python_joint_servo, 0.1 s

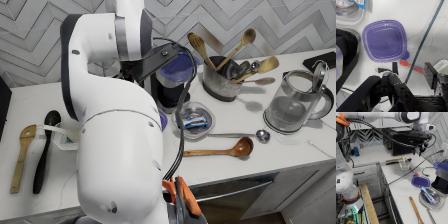R joints -11 -5 -2 -98 1 98 -40, 547 -113 301, 7 0 -100, -45 89 -3, 42. Camera -1 -39 865, 59 -20 -78, -31 -95 0
arm.servo_j([-0.188, -0.093, -0.029, -1.708, 0.019, 1.717, -0.694])
arm.gripper.move(0.042)

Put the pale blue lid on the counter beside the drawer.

arm.servo_j([-0.217, 0.020, -0.065, -1.552, 0.016, 1.635, -0.813])
